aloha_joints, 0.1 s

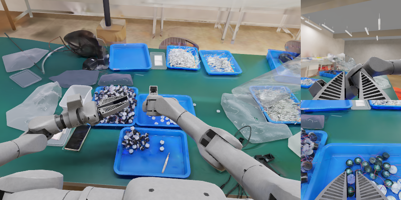R joints -32 1 -56 -50 70 -31 -44, 766 49 33, 72 5 -69, 7 -100 0, 17. L joints 50 74 70 -86 -91 -38 -65, 512 152 285, 33 -92 21, -94 -33 5, 28. Camera -109 33 852, 75 2 -66, 6 -100 4
[0.872, 1.285, 1.224, -1.503, -1.591, -0.659, -1.140, 0.23, -0.554, 0.022, -0.985, -0.870, 1.220, -0.545, -0.770, 0.14]

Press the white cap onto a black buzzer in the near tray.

[0.872, 1.285, 1.224, -1.503, -1.591, -0.659, -1.140, 0.24, -0.556, 0.008, -0.977, -0.908, 1.232, -0.563, -0.794, 0.08]
